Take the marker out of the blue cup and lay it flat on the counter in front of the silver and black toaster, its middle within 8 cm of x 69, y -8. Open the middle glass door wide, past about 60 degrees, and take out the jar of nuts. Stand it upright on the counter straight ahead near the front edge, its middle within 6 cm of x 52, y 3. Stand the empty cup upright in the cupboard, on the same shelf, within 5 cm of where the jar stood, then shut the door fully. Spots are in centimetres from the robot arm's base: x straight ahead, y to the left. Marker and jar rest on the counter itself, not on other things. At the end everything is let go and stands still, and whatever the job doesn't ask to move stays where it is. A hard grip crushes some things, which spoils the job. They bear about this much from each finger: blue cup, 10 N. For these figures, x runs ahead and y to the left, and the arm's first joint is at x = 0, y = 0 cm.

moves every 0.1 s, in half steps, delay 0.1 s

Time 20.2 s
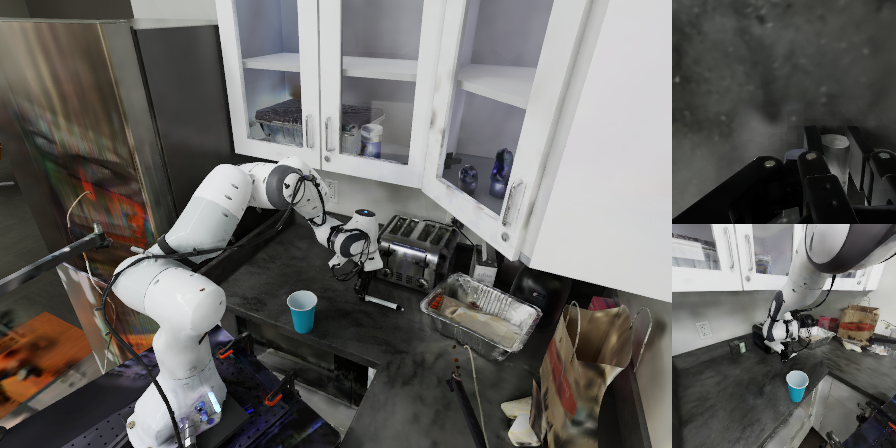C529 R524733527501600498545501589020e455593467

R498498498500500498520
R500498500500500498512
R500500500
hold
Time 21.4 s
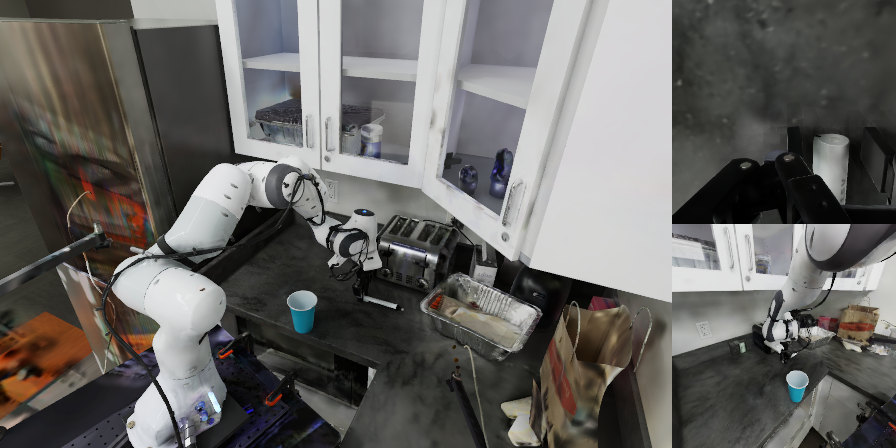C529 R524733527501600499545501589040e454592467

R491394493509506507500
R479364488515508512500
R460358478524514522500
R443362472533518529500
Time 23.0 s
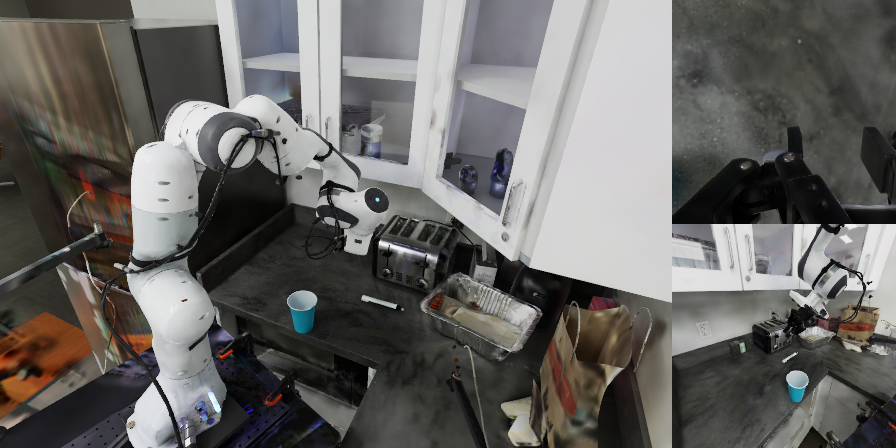C529 R502670517476575561579479557040e440549424

R457360494547520525500
R462356500547520523500
R468352505549520523500
R475350511549520523500
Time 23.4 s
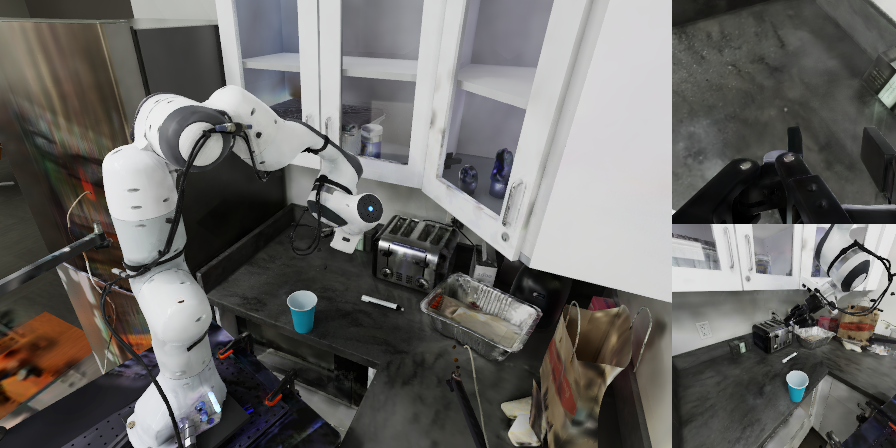C529 R495652517475558577588480544040e430545414

R482344518549522523494
R488342521549522523494
R493336531549522525500
R498332536549524525500
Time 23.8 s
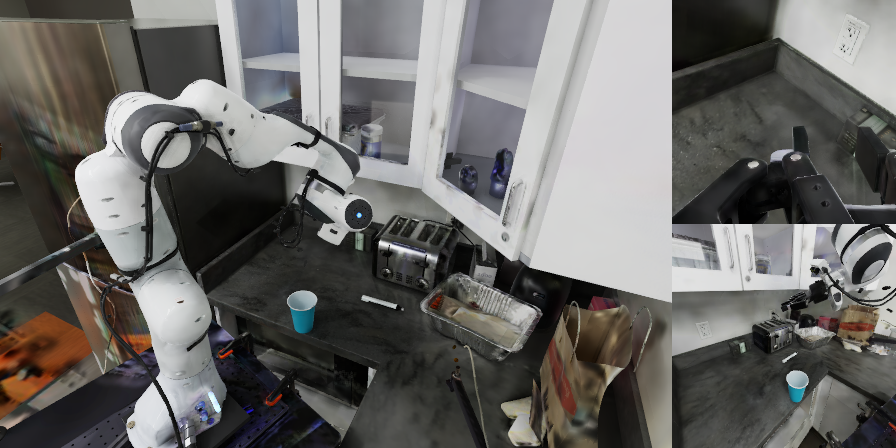C529 R492633519478537590594483530034e421543407

R505330544547524525500
R507328550547522525500
R510330555545520525500
R512332559545520525500
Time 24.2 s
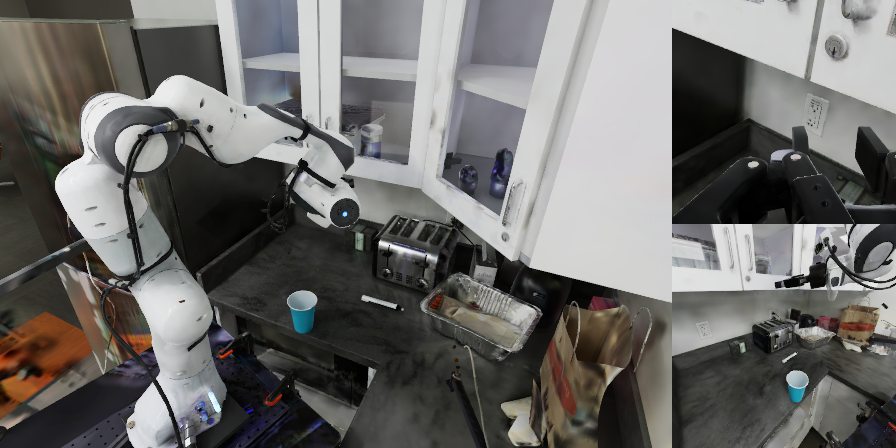C529 R491612525487515598598490515034e415542402

R516350555538516522500
R519368550532514519500
R524408536521510512500
R525438526515508507500
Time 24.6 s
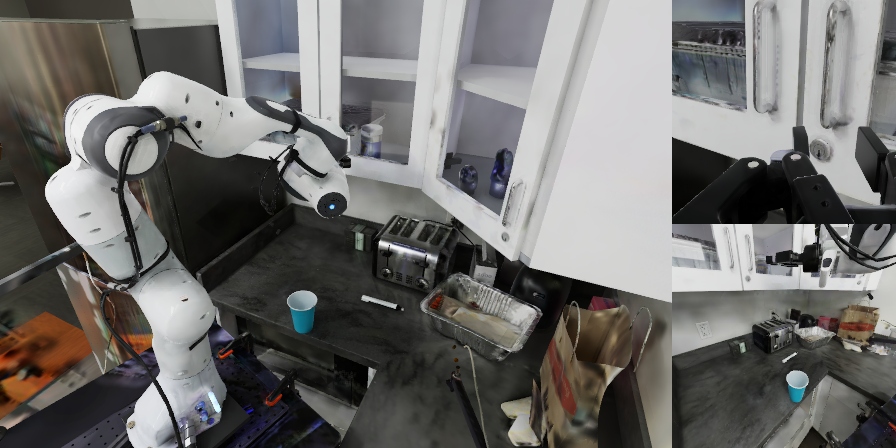C529 R490594532493498600600498507034e411542399

R526460517508506503500
R524468516506506501500
R524470516506506501500
R524470516506506501500
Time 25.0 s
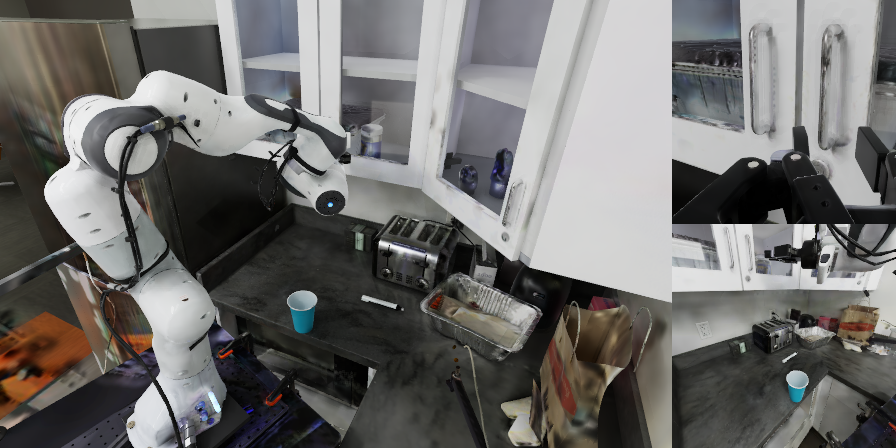C529 R490591532494495600600500506034e411542399

R520476514504504502500
R515486512
R511496509
R507502507
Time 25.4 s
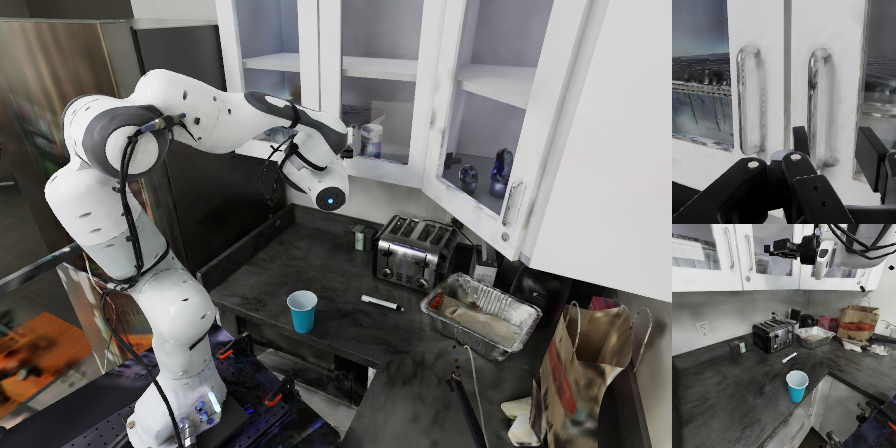C529 R492587534496493600600500504034e411542399

R502506504
R500504502
hold
hold
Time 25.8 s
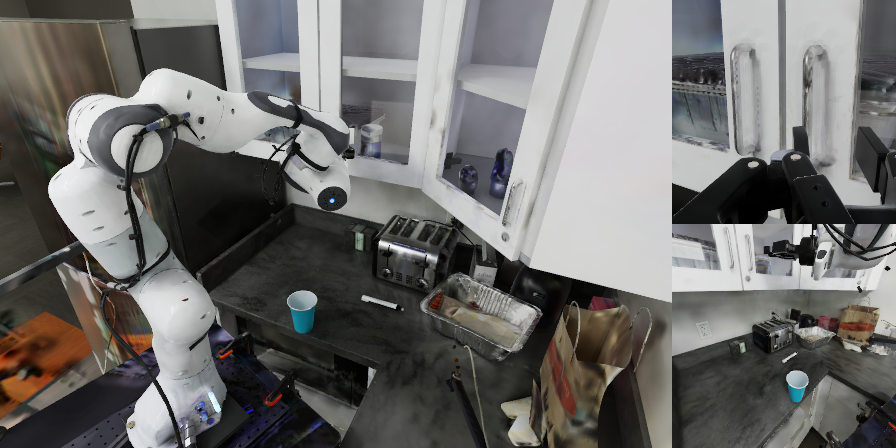C529 R493588535496493600600501504034e412542400

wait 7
R490496521
R483496546
R481494568
R485498584
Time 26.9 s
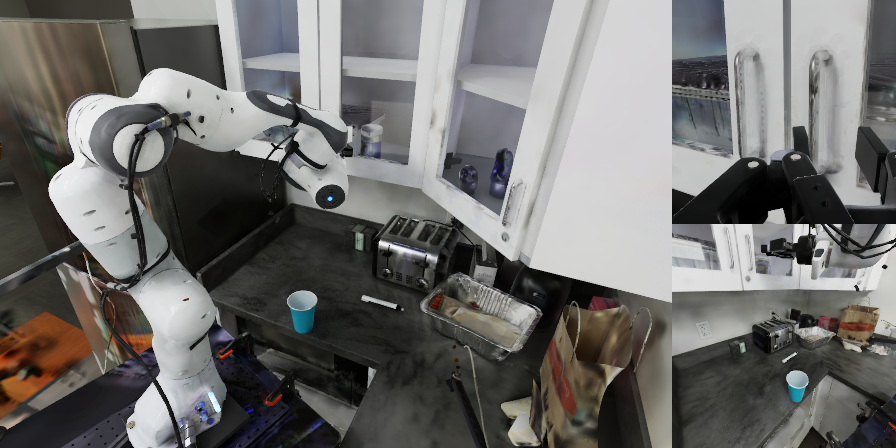C529 R491586537496492600600501504034e413542401

R497502587
R507506586
R514508561500502496491
R518510538500502496491
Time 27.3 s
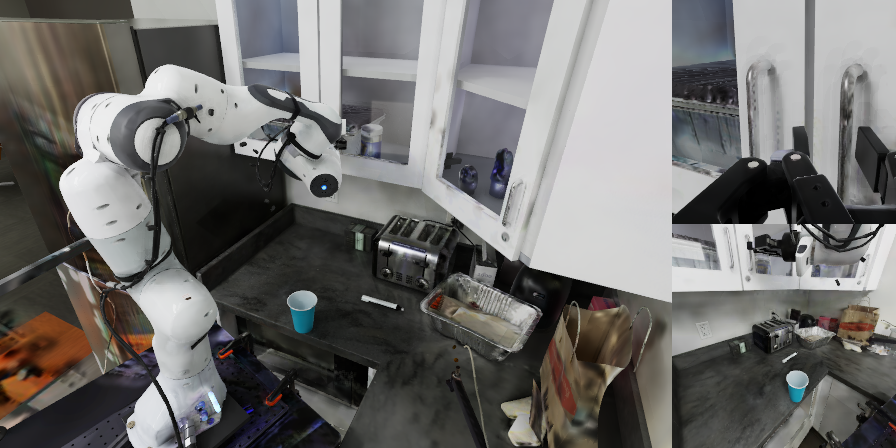C529 R488585548496492600600502505033e415542405

R518508520500502496493
R511508511
R507506507
R507506507
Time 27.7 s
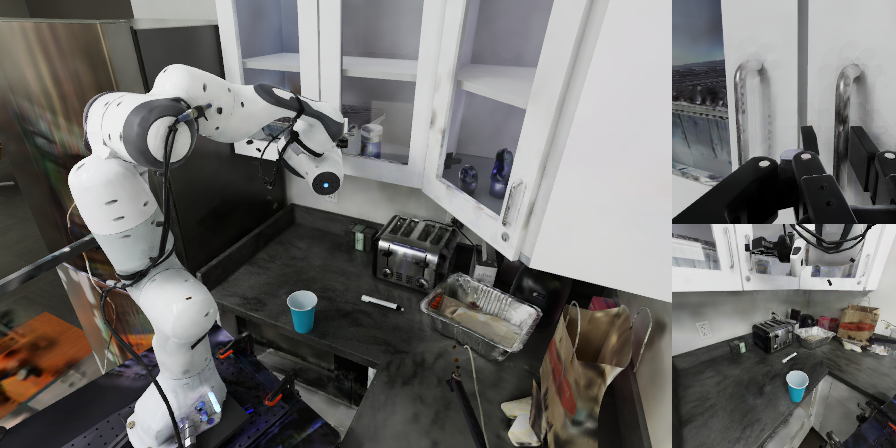C529 R489585551496493600600501504025e418542408

R507506505
R505504506
R502504504
hold
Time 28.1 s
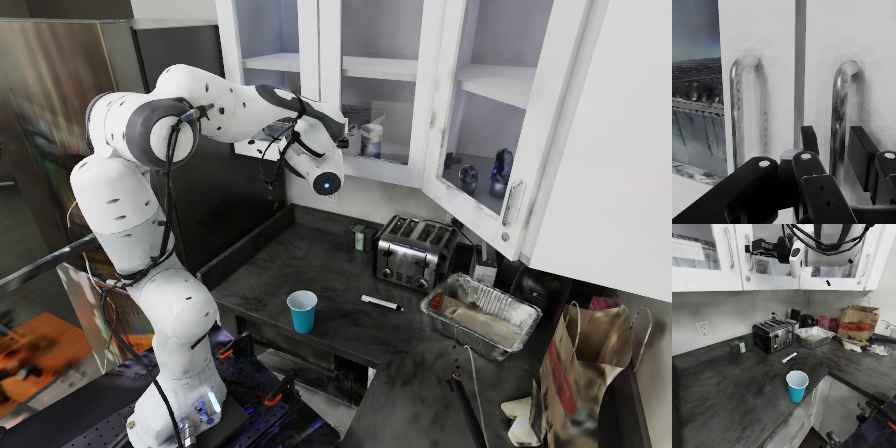C529 R490586552496493600600500504025e418542408

R500500500500500500475
R500498498500500500475
R500498498500500500478
R500498498500500500488
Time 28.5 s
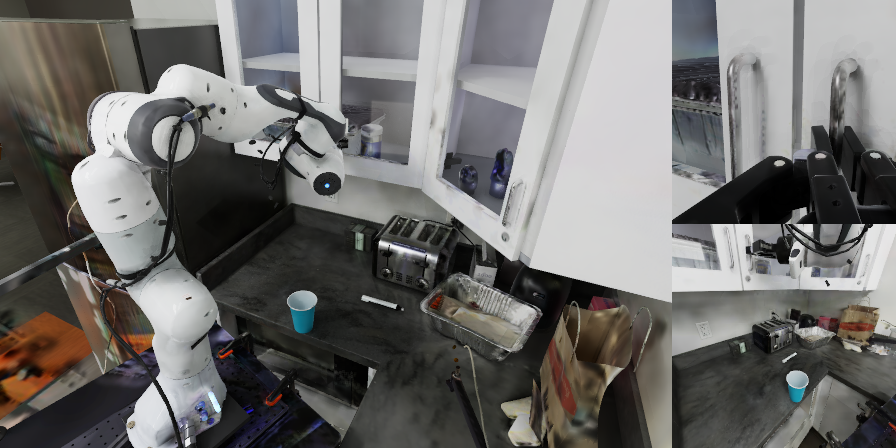C529 R490586552497493600600500503011e418542409

R496498498500498500491
R496498498500498500491
R496498498500498500491
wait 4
R487498473
R476498446498496500491
R469500419496494500491
R463500395494494501491
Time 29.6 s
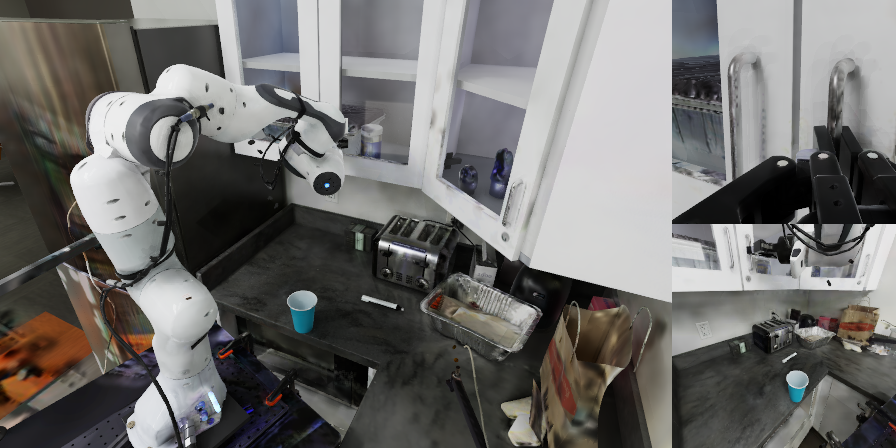C529 R490586551496494600600499504009e417542407

R464500381494494503491
R465500375496494502491
R471498372496494502491
R477498374498494502491
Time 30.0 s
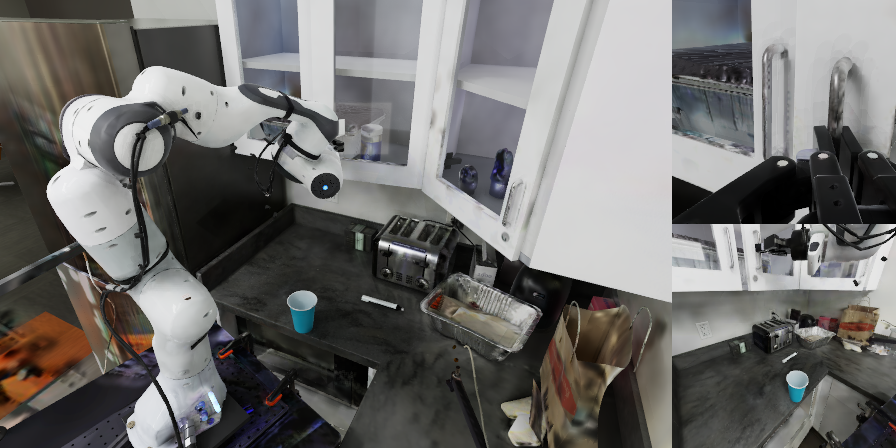C529 R486586538492498600600499508009e410542399

R483498373498496502491
R487498375498496502491
R493498376496496502491
R499498377
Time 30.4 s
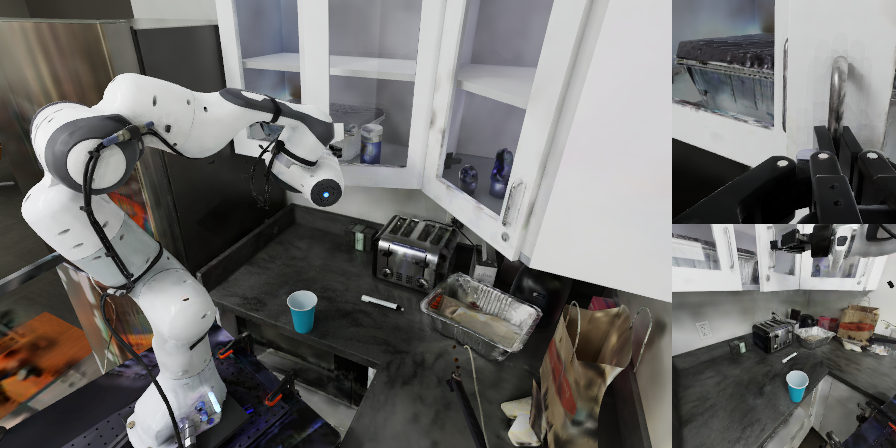C529 R484587523489501599599499511009e403544390

R503498379496498504491
R510498382498498504491
R514498384498498502491
R518498385498496502491
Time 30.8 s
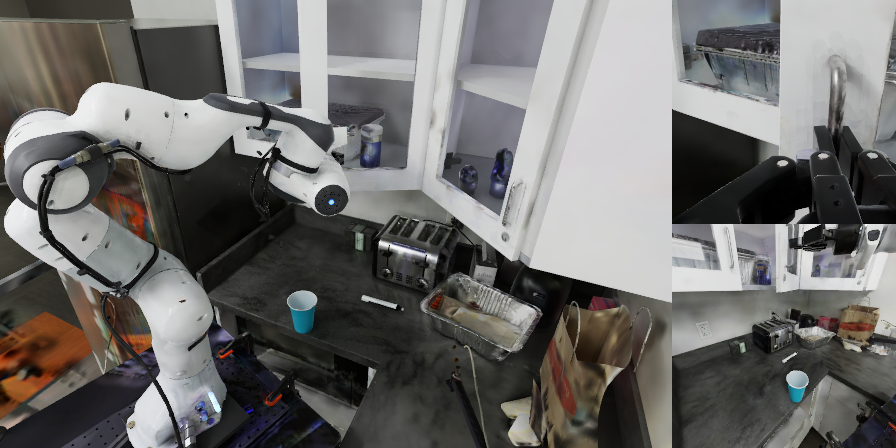C529 R485587508486504599599499514009e397547384

R525498389496496502491
R527498391
R531498396496496502491
R536498400496496502491
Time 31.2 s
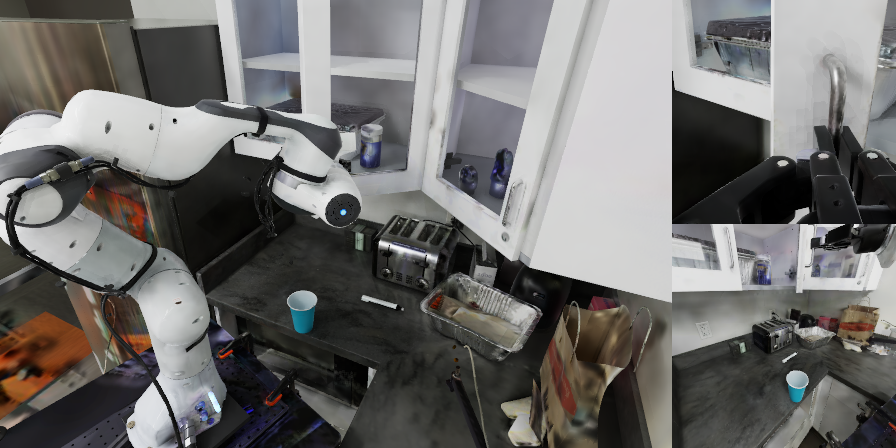C529 R489587493485507599599499516009e394548381

R538498404494494503491
R541498407494492503491
R545498411496492502491
R549498412496490502491
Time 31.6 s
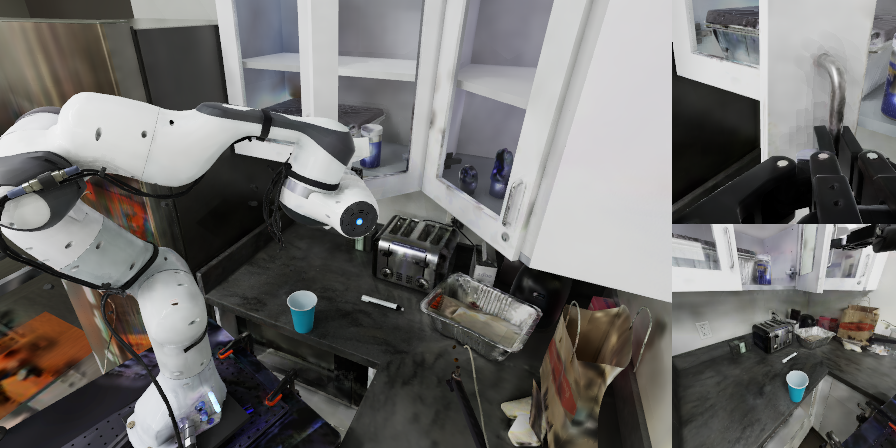C529 R495587479484510598599498516009e395548381

R553498414496490502491
R557500414494490503491
R564500417494490503491
R568500417494490501491
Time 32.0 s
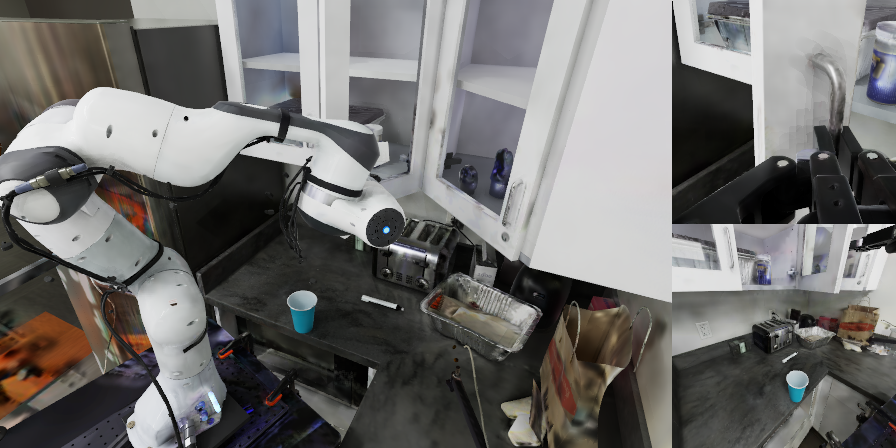C529 R503587468481513597598499519009e402546383

R572500420494490501491
R576500422494492501491
R581500425494492499491
R583500429494492499491
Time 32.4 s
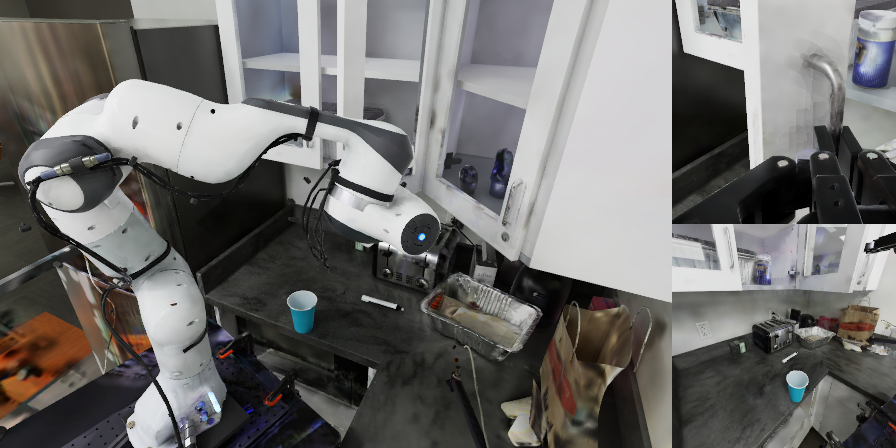C529 R513587459478515596598500522009e412544387

R565500445496492498491
R561500451496492498491
R558500458496494498491
R558500460496494498491
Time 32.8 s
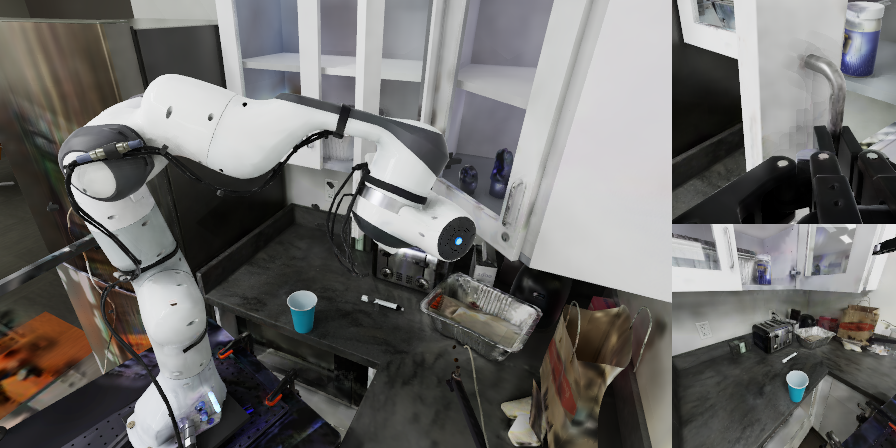C529 R521587452476518595597500525009e423543392

R551500465
R547500467
R543500471
R539500474
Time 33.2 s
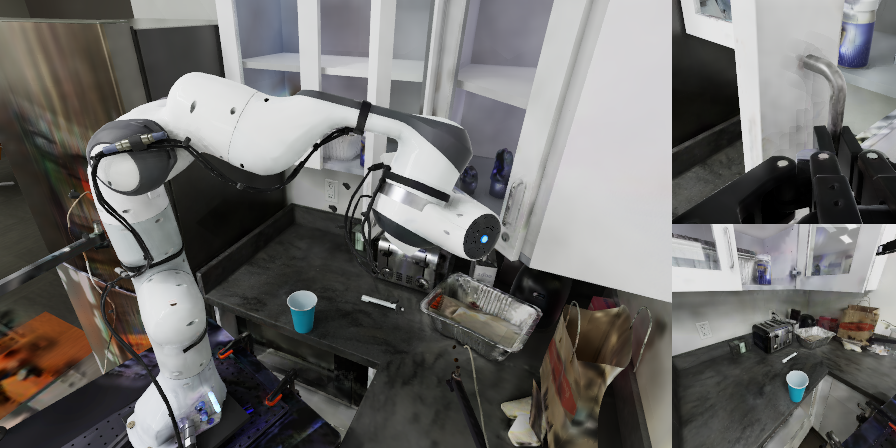C529 R527587449473520594596501527009e431544396

R536500476500500500491
R534500476
R534500478
R532500479
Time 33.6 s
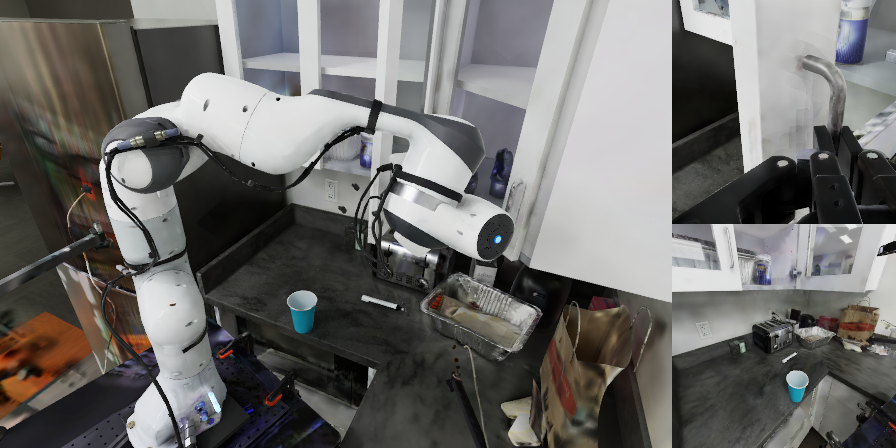C529 R530587447473521594596501528009e435545398

R528500481
R522500484
R518500484
R515500486
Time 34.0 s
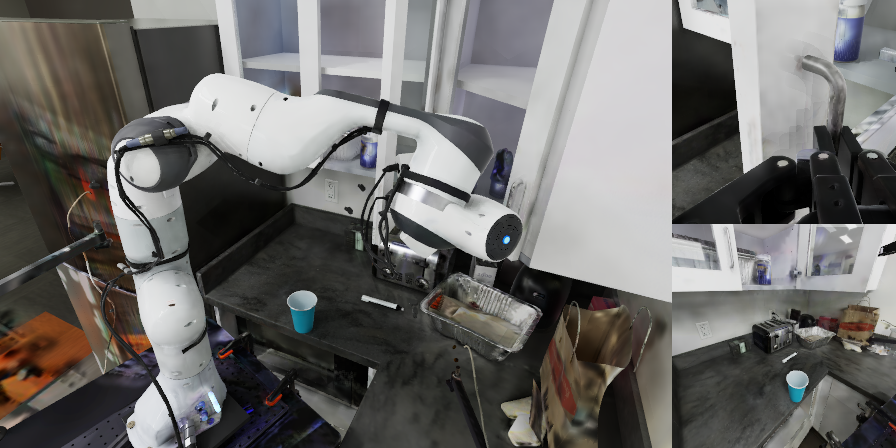C529 R532587447473521594596501528009e437545399

R513500487
R511500489
R507500489
R503500492
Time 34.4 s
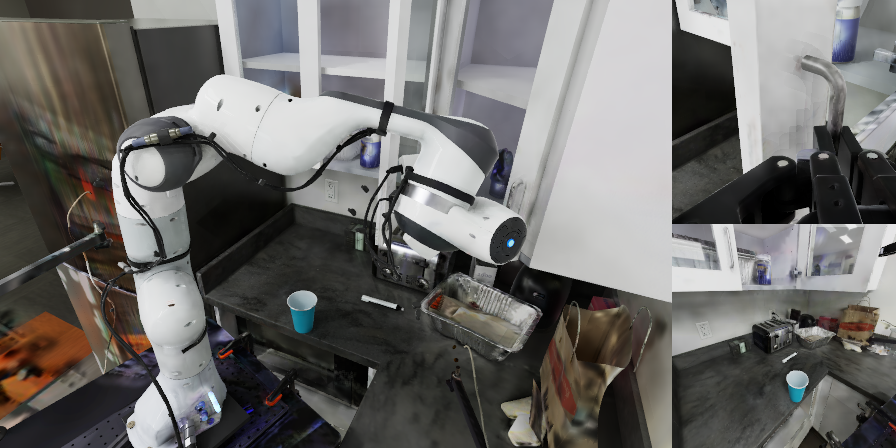C529 R534587446473520594596501527009e439546400

R499500494
R495500494
R495500494
R495500494
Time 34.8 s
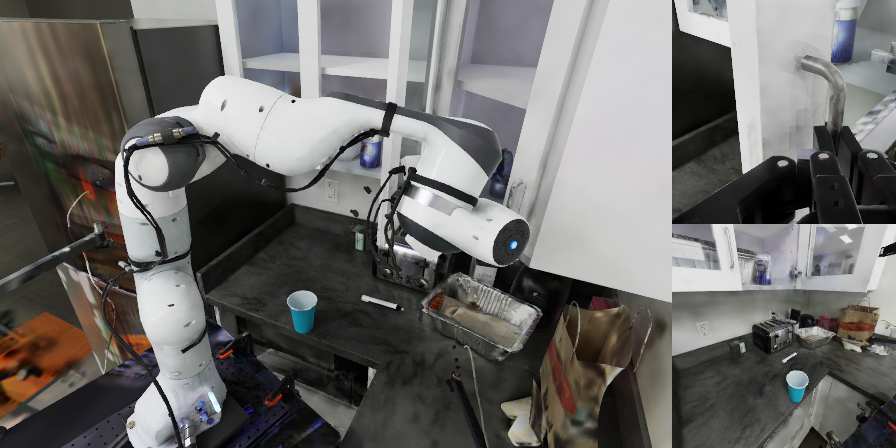C529 R534587445473520594596501527009e440546400

R495500494
R495500494
R495500494
R495500494
R495500494
R495500494500498500515
R495500494500498500515
R493500495500498500515
R494500503500498498513
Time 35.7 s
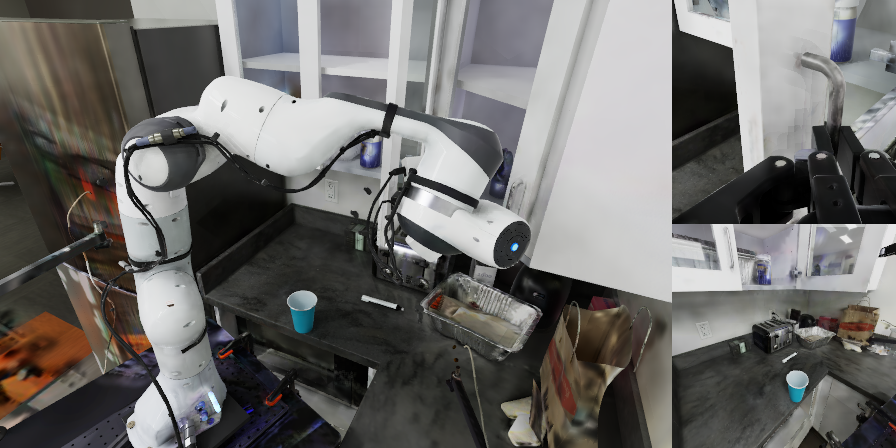C529 R535587444474520594596501527016e440546400

R493500513
R494500517
R493500515
R495500511
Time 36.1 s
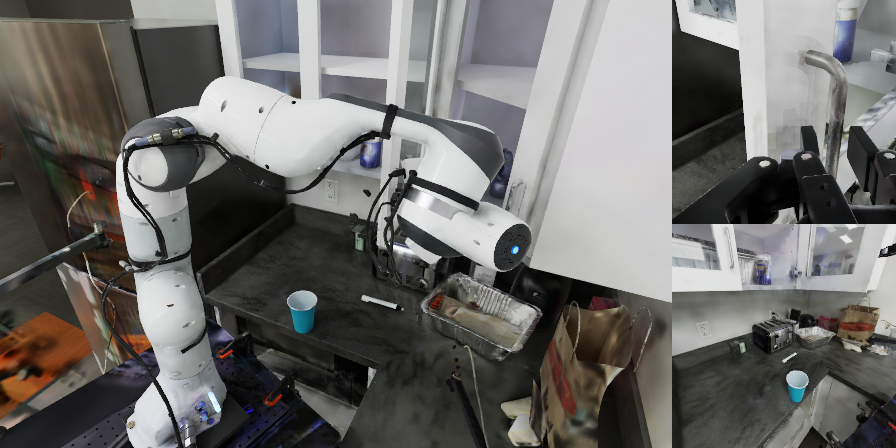C529 R534587444473519594596500527024e440546400

R499500506
hold
hold
hold
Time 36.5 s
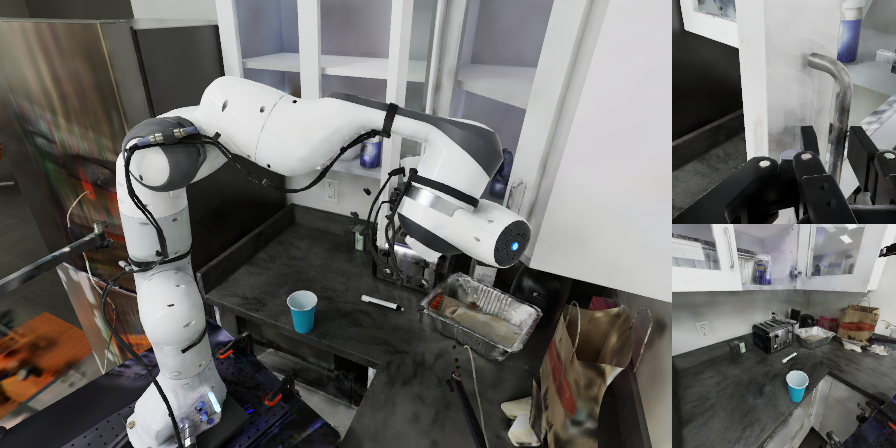C529 R534587445472520594596500528024e440546400

R507494473
R515488448
R502486423
R487488411
R465496415
R448498425
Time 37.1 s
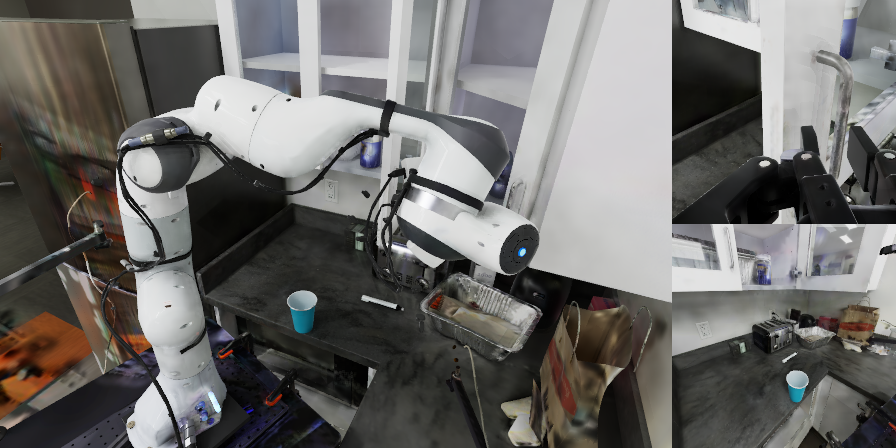C529 R533585435474521594596499526024e440546398

R429500451498500502500
R411496473498504500500
R400494500498506500500
R398494523498512498500
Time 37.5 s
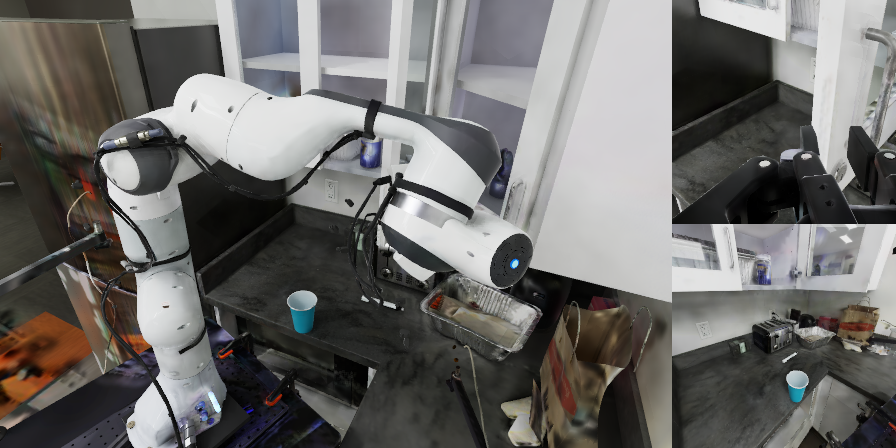C529 R525586427474525593596500527024e433545394

R396496541496514500500
R393496549496514502500
R393500553496516502500
R397502555496518502500
